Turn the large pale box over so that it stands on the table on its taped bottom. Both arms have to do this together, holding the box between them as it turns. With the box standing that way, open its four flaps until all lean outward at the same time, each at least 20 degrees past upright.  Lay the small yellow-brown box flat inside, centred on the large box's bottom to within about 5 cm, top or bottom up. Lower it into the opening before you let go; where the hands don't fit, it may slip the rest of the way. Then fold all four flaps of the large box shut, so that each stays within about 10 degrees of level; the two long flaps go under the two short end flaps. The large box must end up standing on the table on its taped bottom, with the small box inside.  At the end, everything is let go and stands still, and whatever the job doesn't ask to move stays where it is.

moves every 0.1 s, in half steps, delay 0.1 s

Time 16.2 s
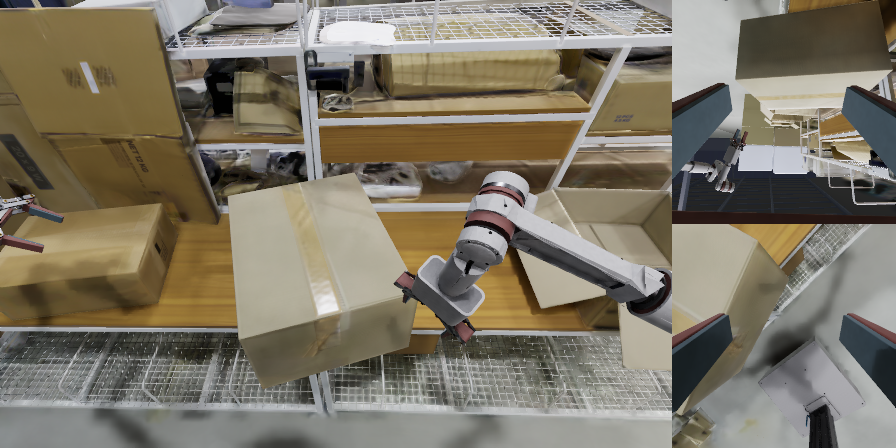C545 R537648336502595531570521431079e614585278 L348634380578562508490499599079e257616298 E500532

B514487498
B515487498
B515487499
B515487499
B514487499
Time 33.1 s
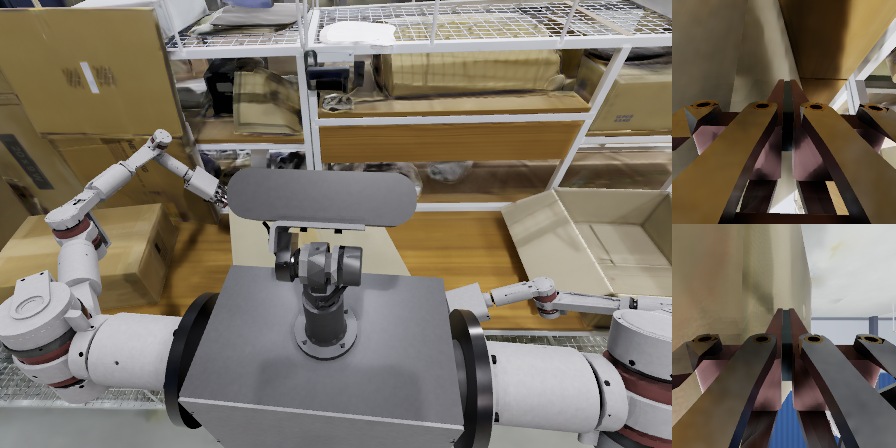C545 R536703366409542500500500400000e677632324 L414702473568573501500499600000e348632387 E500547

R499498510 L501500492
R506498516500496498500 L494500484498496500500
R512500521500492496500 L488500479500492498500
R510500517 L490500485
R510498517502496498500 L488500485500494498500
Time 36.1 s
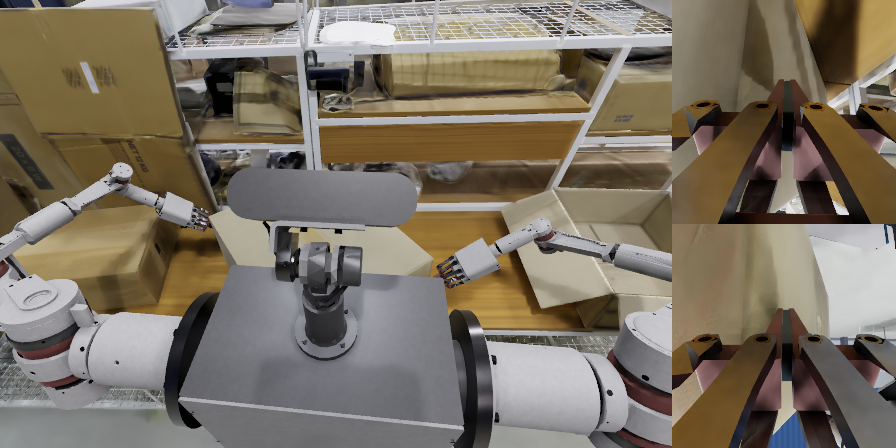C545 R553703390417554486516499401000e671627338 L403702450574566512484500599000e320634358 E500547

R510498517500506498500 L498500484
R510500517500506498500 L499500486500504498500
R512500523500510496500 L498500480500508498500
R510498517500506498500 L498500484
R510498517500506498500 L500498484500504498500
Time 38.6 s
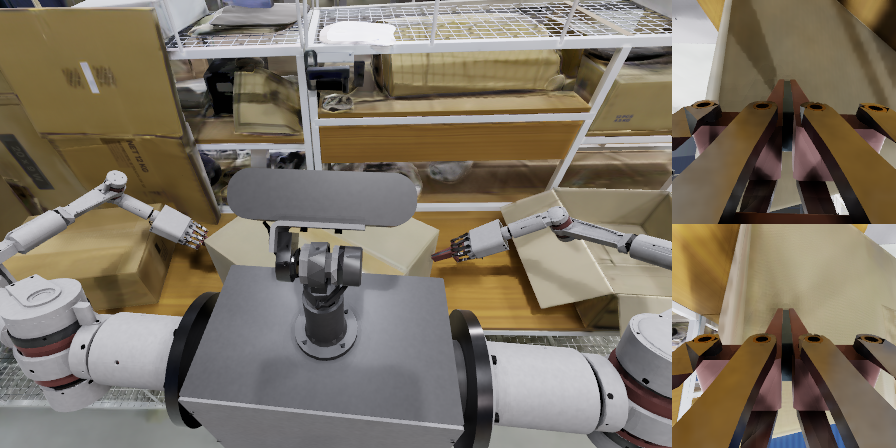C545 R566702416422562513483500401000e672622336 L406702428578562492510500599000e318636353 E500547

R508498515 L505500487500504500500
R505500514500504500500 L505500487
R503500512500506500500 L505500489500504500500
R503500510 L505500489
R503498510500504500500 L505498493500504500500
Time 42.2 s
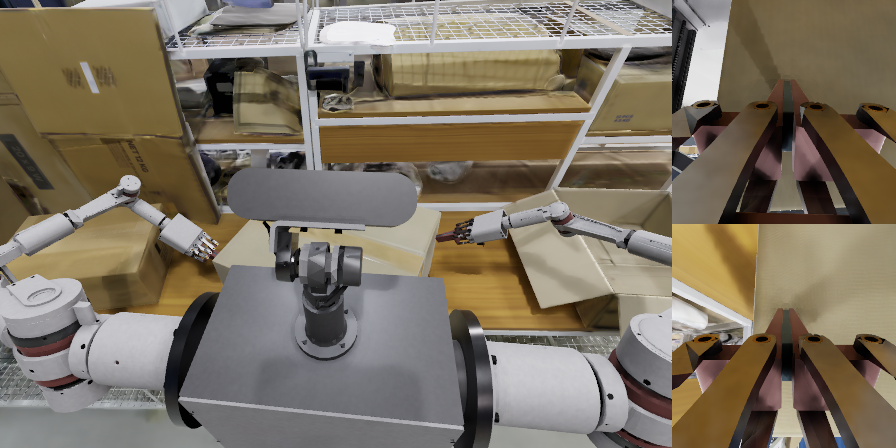C545 R573702435428562532459500409000e671621338 L415702412575562477529500596000e318636353 E500547

R506500517500506500500 L512500485
R506500515500506500500 L513500487500504500500
R508500523500510500500 L518500482500506500500
R506500517500506500500 L515500486
R506500515500506500500 L515500486500506500500
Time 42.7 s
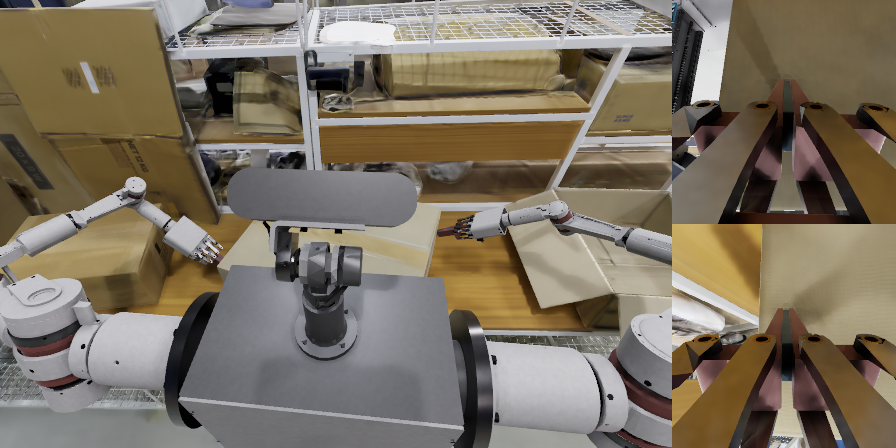C545 R575702441431562537452500412000e671621339 L419702408574562474533500594000e319636354 E500547

R508498523500510500500 L518500482500508500500
R508498517500508500500 L515500486
R506500517500506500500 L515498486500504500500
R508500523500508500500 L518498482500506500500
R506498517500506500500 L514500484
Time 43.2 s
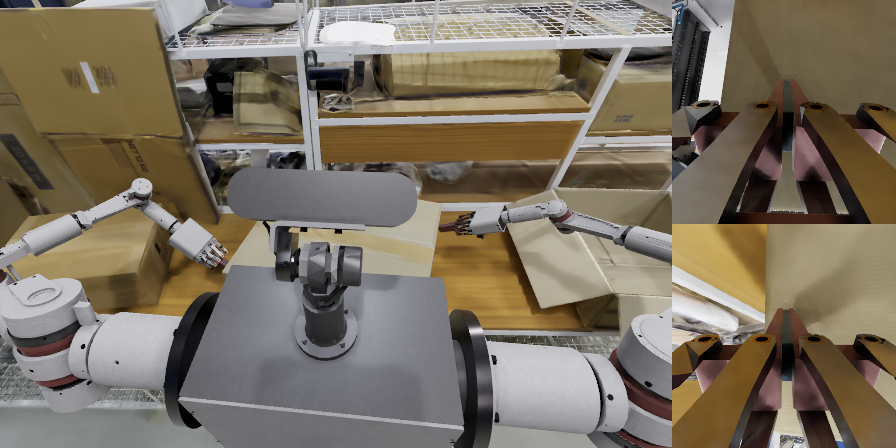C545 R577702446433561542446499416000e670621340 L423702404573562470538500592000e320637355 E500547

R506500515500508500500 L515500486500504500500
R508500521500510500500 L520500484500506500500
R506500515500506500500 L517500486
R506500517500506500500 L517500488500504500500
R506500521500510500500 L520500484500506500500
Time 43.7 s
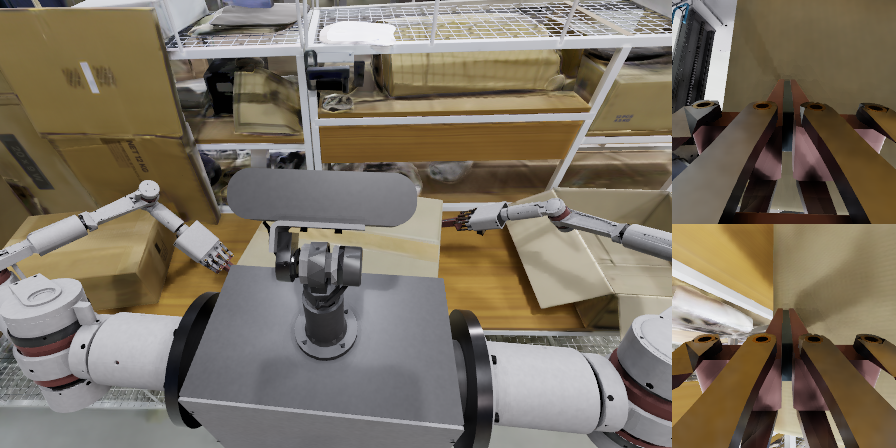C545 R579702451437561547440500420000e669620342 L428702400572562467542500591000e321637357 E500547

R504498518500508500500 L519498486
R506498517500506500500 L517498486500504500500
R506500521500510500500 L520500484500506500500
R506500515500508500500 L517500488
R504500516 L519500488500504500500
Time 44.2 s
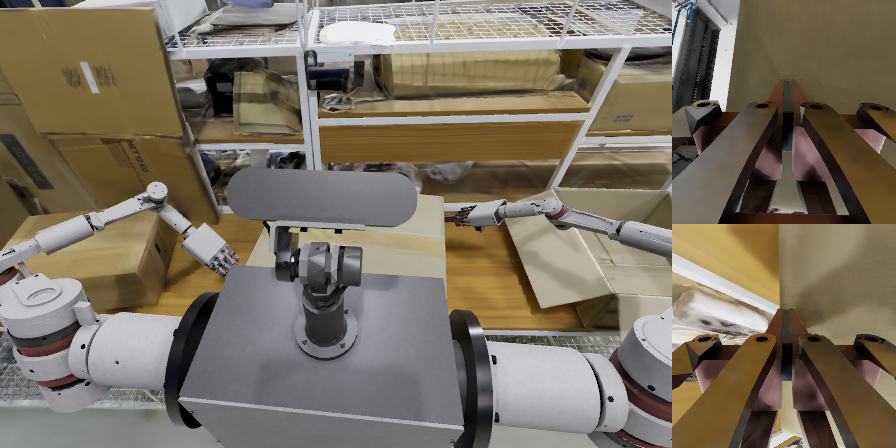C545 R581702457441561553433499426000e668619344 L433702396570562464546500589000e322638359 E500547

R506500519 L523500486500504500500
R503500512 L515500490
R503498514 L513500491500504500500
R506500519500502500500 L519500488
R501500512 L515498490
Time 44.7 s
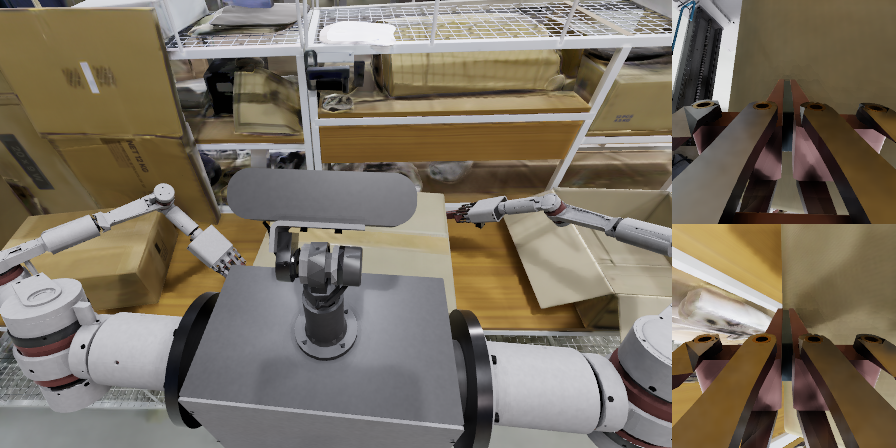C545 R583702461442561553432500426000e667619345 L437702393569562462549500587000e324639361 E500547

R501500512 L513498491500504502500
R506500519 L521500488500506502500
R503498512 L515500490
R503498512 L515500490
R506500517500502500500 L521500488500504500500
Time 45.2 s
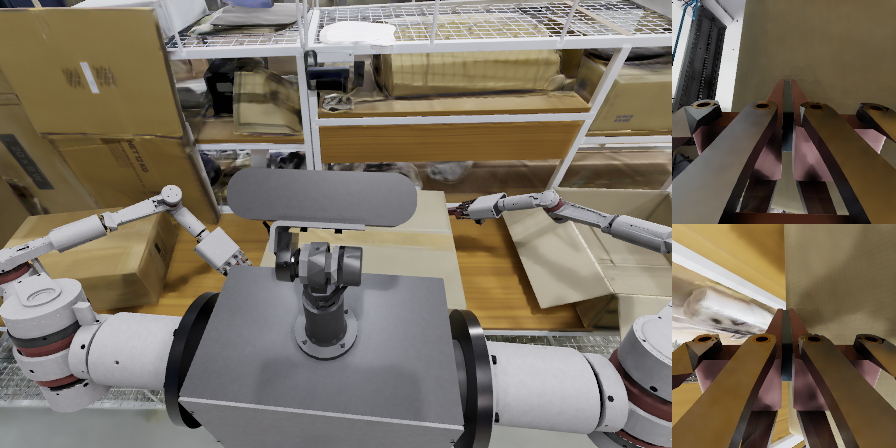C545 R584702464442561554432500427000e665620347 L441702390567562460551500586000e325639363 E500547

R501500512 L513498493
R510500499 L492498503500500500500
R521500492 L479500510500496500500
R519500492 L483500510
R515500490500500498514 L485500510500496500514
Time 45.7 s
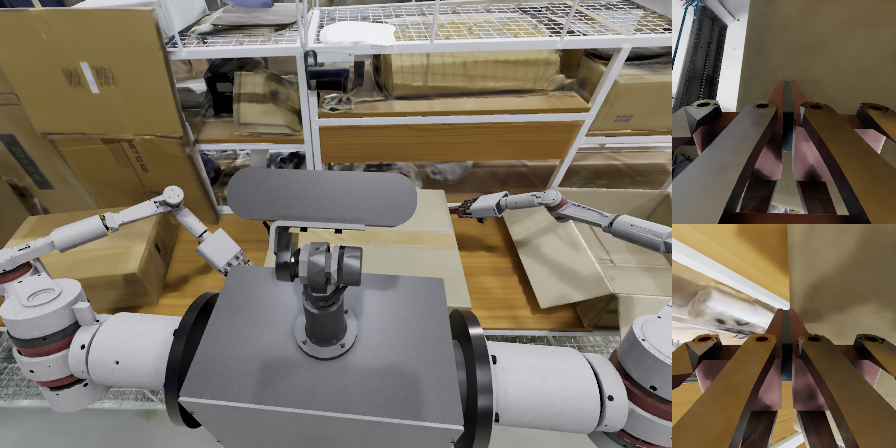C545 R586702466443561554431500427000e666621347 L442702389567562459552501585000e326639363 E500547

R515500490502498498505 L485500510502496500505
R513502489502496500505 L487504513502496500505
R510504485502496500500 L490504515502494500500
R506508483504494498506 L494506519504494498505
R504508481504492498506 L496508521504494498505
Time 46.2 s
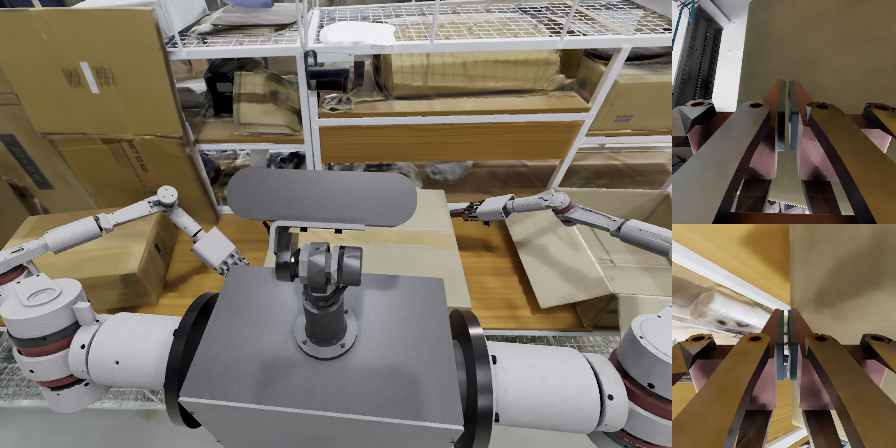C545 R589703462442561554434502425004e668622344 L439703393569562463548499588003e324639361 E500547

R502510478504492498516 L498510520504494500516
R499512474504490498514 L500512524506492499514
R499512474504488498509 L503512526506492499509
R500512476506488497500 L501512526506492499500
R500512476506490497500 L501510526506492499500
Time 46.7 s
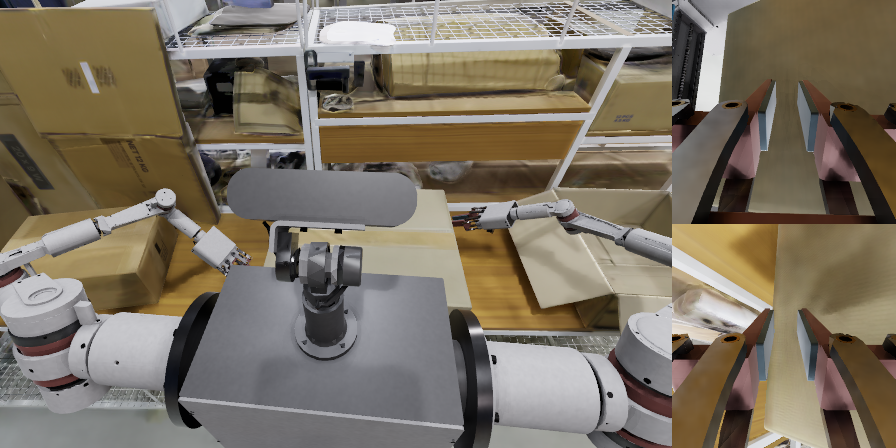C545 R589706456438561550441507419019e670624340 L439706399572563470542494590017e323640360 E500547

R500510480504492498500 L500508518504494500500
R500510480504492498514 L500510518506494499514
R498510478506490497514 L500512524506492499514
R499512474506488497509 L501512526506492499509
R499512474504488498500 L503512526506492497500
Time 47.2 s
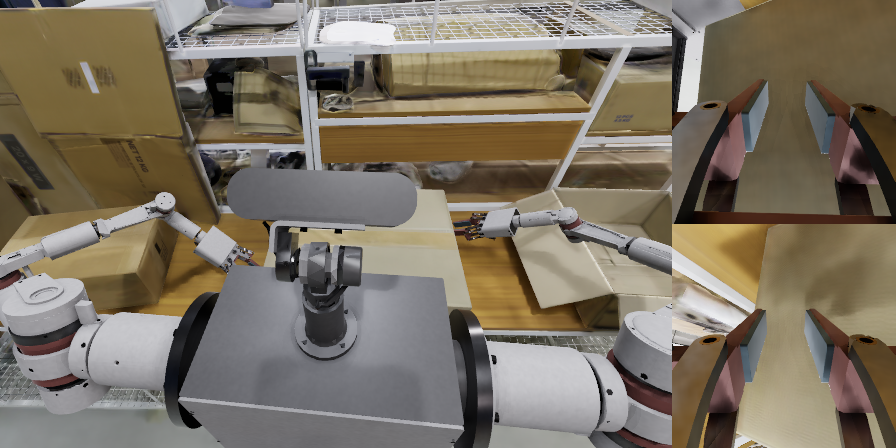C545 R589709450435560547450513415032e671627337 L439709405574564479536489593030e323640358 E500547

R500514476504490498500 L502512524506492497500
R498510482504492498500 L500508518504494500500
R500510480504492498514 L500508518504494500514
R500510478506488497514 L500510524506492499514
R499512474506488497509 L501512526506492499509
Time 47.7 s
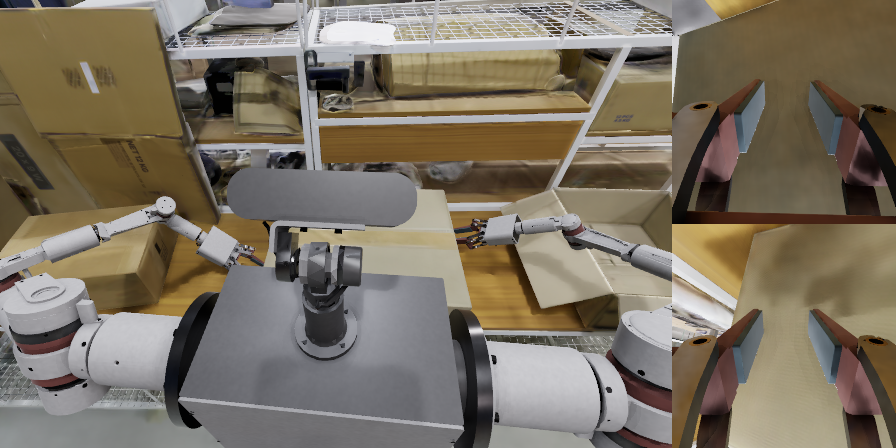C545 R588712444432560543459517411040e672629334 L440711411576563487529484594039e322641358 E500547

R500512476506490497500 L501512526506492499500
R499512474506488497500 L500512524506492499500
R500508480504492498500 L500510518504494500500
R498508482504492498514 L500510518504494500514
R498512478504490498514 L502510524506492499514
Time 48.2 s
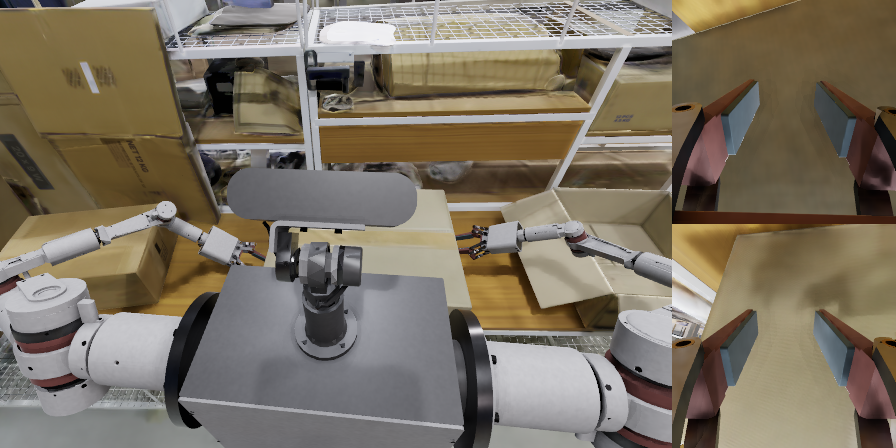C545 R588714438430560539468523408047e673631332 L440714418577563496522478595046e322643357 E500547

R500512476504490498510 L502512524506492499510
R500510478506490497500 L500510520506494497500
R500510480504490498500 L500510518504494498500
R500508482504492498500 L500508516504494500500
R499506488504494498500 L501506514
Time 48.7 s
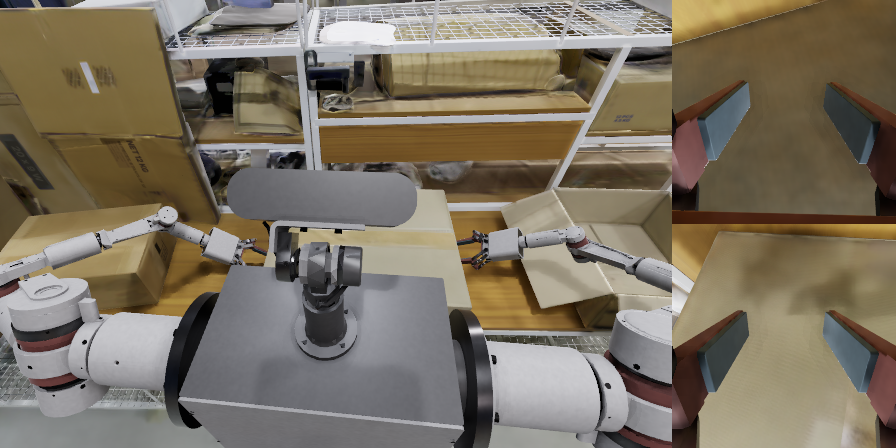C545 R587717432428560534478527406059e674633330 L440717424578562505516473595057e322644356 E500547

R501506488502494498514 L501506512502496500514
R499506488502494498514 L501506514504496500514
R499506488502496498510 L499506512504496500510
R499504490502496500500 L499506510
R501504490502494500500 L499506508502496500500
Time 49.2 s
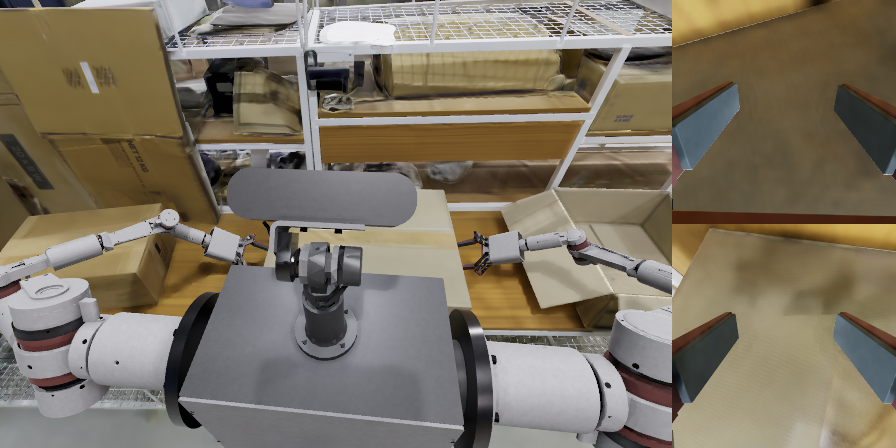C545 R587719429427560532483529406072e674633329 L441718428578562510512470595070e323645356 E500547

R501504492 L501504510
R499504492502496498500 L501504508
R499504492 L499502506502498500500
R499502494502498500500e501508492 L499502506
R499502494 L500504504502498500500
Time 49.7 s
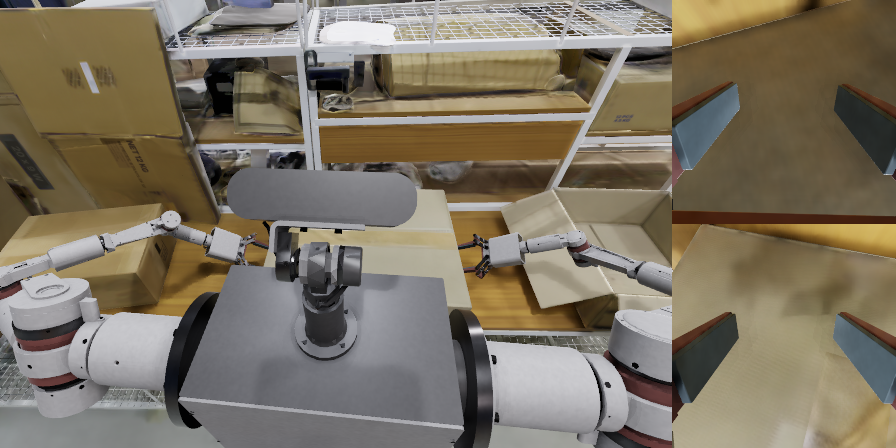C545 R586720427426560530487531406072e674634329 L441719430578561512510468594070e323645356 E500547

R502502496502498500500 L501502506
R502502496 L498502504
R500502496502498500500 L501502506500498500500
R499502494 L501502506
R499502494500498498500 L500502504502498500500
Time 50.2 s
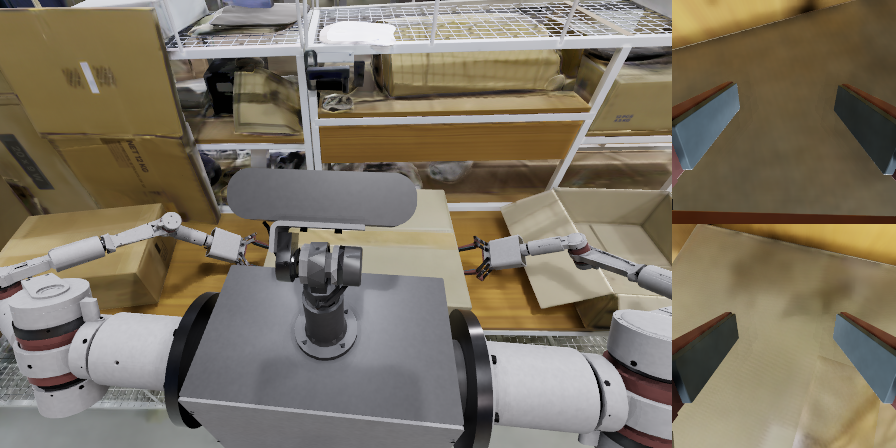C545 R587720426426560530489532406072e675635327 L441720431578561514509467594070e323646356 E500547

R500502496 L498502504
R500500496502496500500 L498502504
R500500496 L501502506502498500500
R502504496 L499502506
R500502496 L498502504
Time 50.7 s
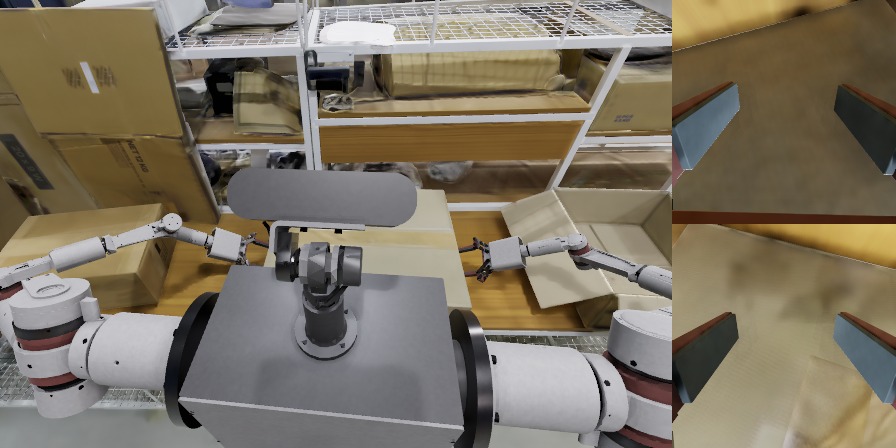C545 R586721424426561528491533406072e675635327 L441720433578561516507466594070e323646356 E500547

R500502496502498500500 L500502504
hold
hold
hold
hold
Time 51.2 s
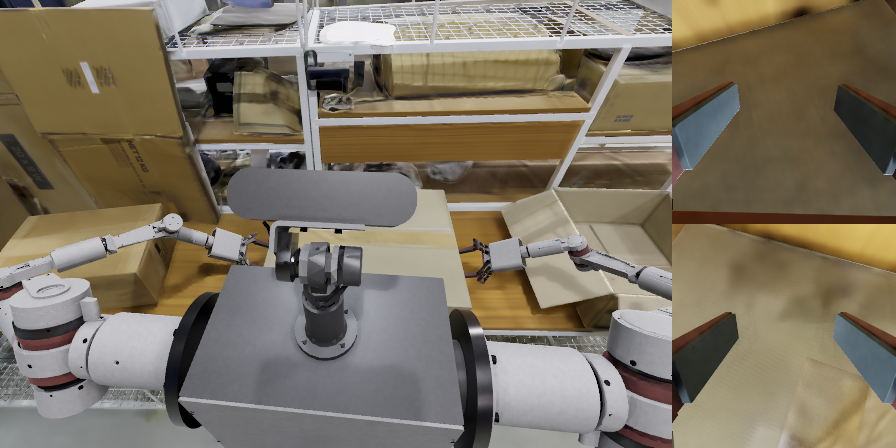C545 R586721424426560528492534406072e675635327 L441720433578560516507466594070e323646356 E500547

hold
R495500488 L503500492
R492502477 L506502483
R489502473 L508502477
R489504473 L508502477
R489504473 L508504477
R491504473498502500500 L508504477
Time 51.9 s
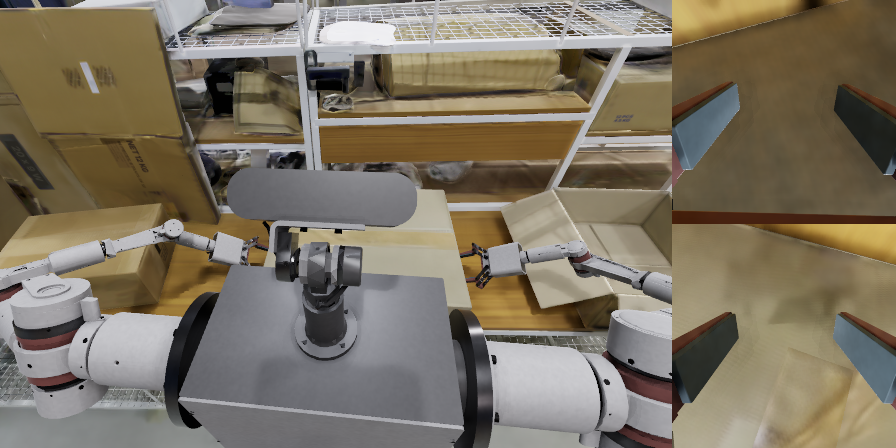C545 R584721418425560528492534406072e676634324 L443721429578560516507466594070e323646355 E500547

R491502473 L508504477
R492502477 L506502481
R485504490 L513504489
R476506498 L524506496
R484504502 L516504498
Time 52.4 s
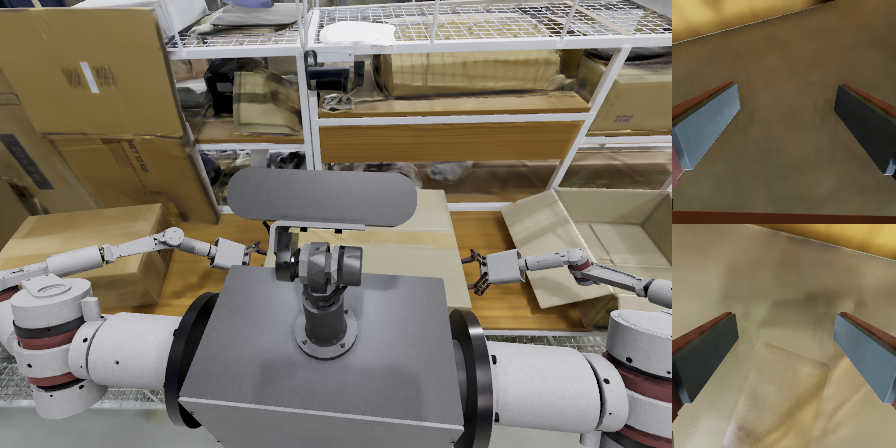C545 R581722414426560529491534406072e677633321 L445723424578561516507466594070e322646354 E500547

R492502501 L508500497
R494500501 L506498499
R494500499 L506498499
R494500501 L504500500
R494500501 L506500499
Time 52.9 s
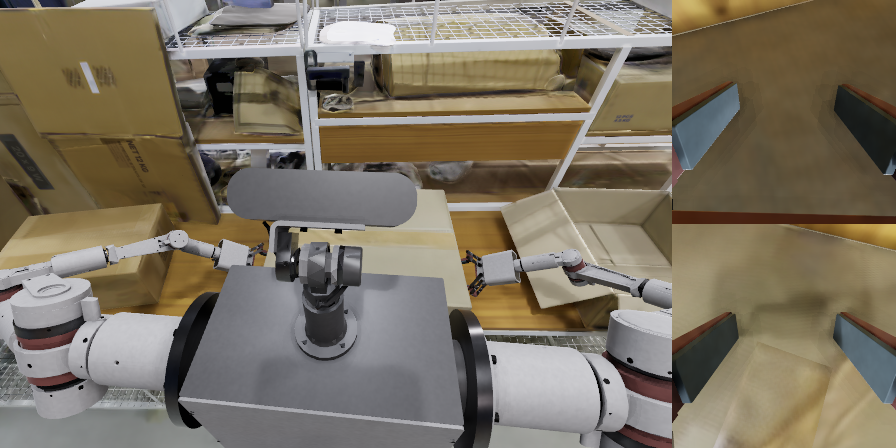C545 R578723413426560529491534406072e677634322 L448723424578561516507466594070e323646355 E500547

R494498501 L506500499
R494498501 L506500499
R492500501 L506500499
R494500499 L506498499
R492500499 L506498499
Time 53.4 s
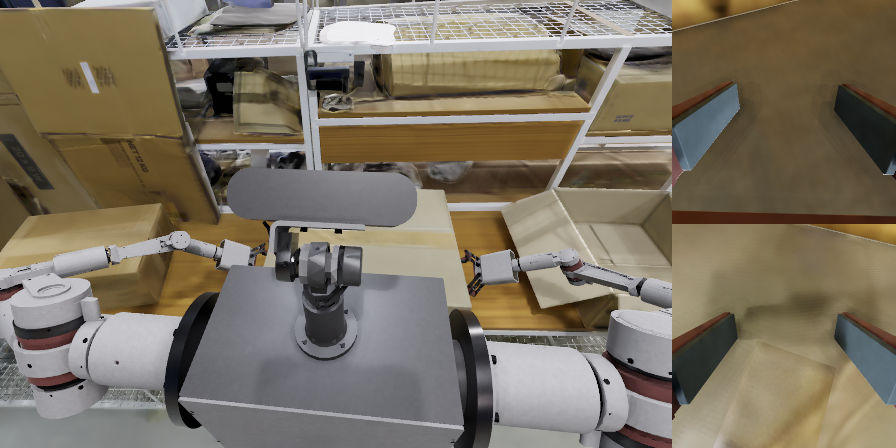C545 R577723414426560529491534406073e677634323 L449724424578561516507466594071e323646356 E500547

R496488500 L504488500
R498474500 L504476500
R498470500 L504470500
R498476502 L502476502
R498476502 L502476500
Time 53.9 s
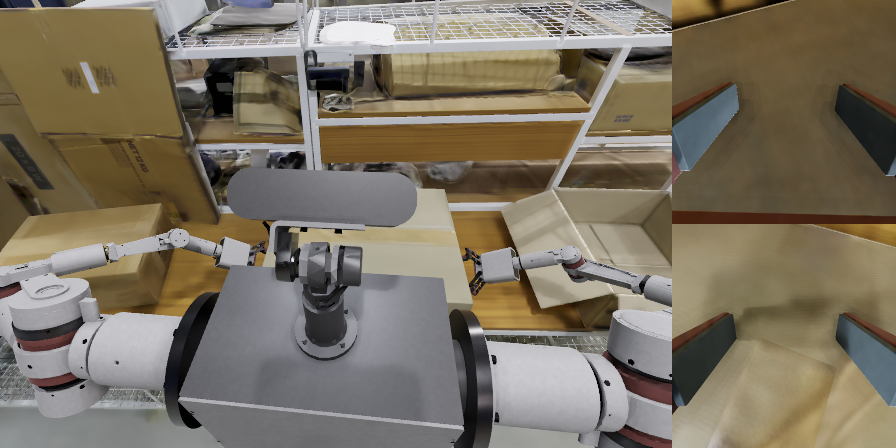C545 R577720414427561529492535407074e677632323 L449721423577562516507467594071e323645356 E500547

R498472500 L502472500
R500474502 L502472502
R500476504 L502476504
R499480506 L502480504
R499482508 L504482504502502498500
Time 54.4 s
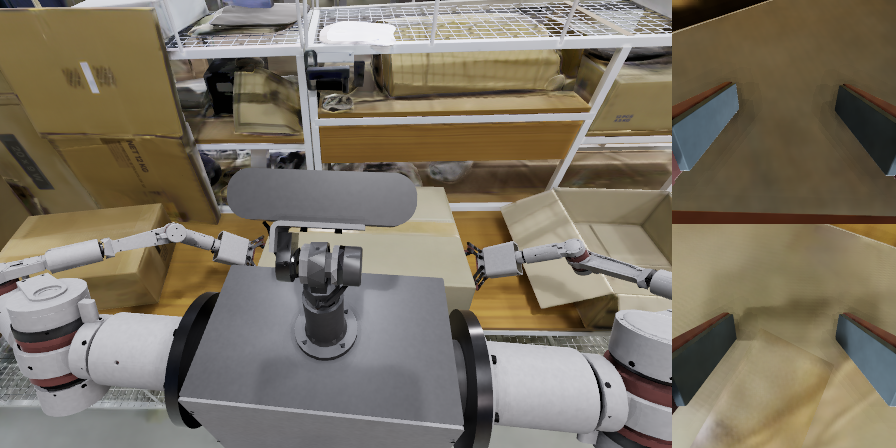C545 R578715414426561529492535407074e678629322 L449715424577562516507467594072e322643356 E500547

R501484510 L505484506e502508498
R501484512500500502500 L505484510
R502480518501498506500 L507482509500500496500
R502478520499498508500 L507478511499500494500
R502482518499498506500 L507480509501500494500
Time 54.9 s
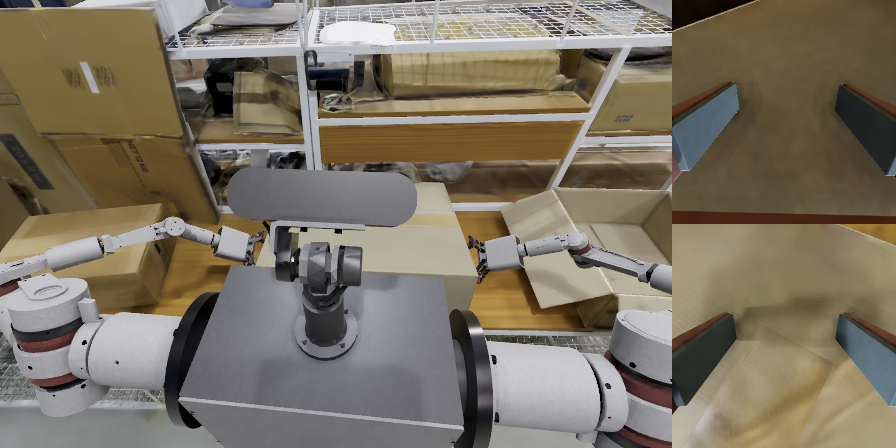C545 R578711417425559528493535407074e678629323 L450711426579560515506468594072e323644357 E500547

R502480518499496506500 L507480509501502492500
R502478520499496510500 L507480511499502490500
R502480518499498510500 L507480511499502492500
R502482518499496512500 L507482509499502490500
R502480520499494514500 L509478511501504486500
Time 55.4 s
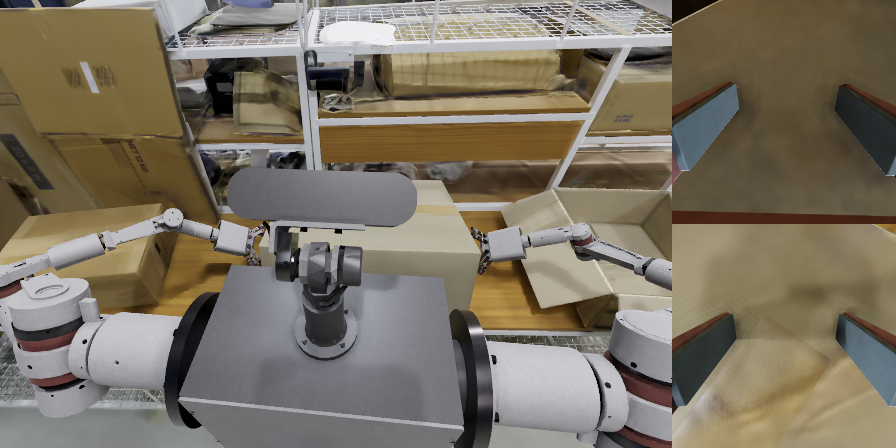C545 R579706422419554525494535406074e676631326 L452706429583554514505467594072e323645357 E500547

R502482520499496512500 L507480511501504486500
R499490508499498506500 L504492504499502494500
R496496502
hold
hold
